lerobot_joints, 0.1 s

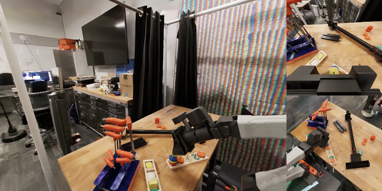R joints 5 54 37 -20 0 4, 283 28 84, 79 7 -61, 4 -100 -5, 32. Camera 62 454 470, 69 -68 -24, -71 -71 -2
{"j1.pos": 5.3, "j2.pos": 54.5, "j3.pos": 36.5, "j4.pos": -19.7, "j5.pos": 0.2, "j6.pos": 4.1, "grip.pos": 43}

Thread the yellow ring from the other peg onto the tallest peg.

{"j1.pos": 5.0, "j2.pos": 56.8, "j3.pos": 36.7, "j4.pos": -18.8, "j5.pos": -0.1, "j6.pos": 2.7, "grip.pos": 28}
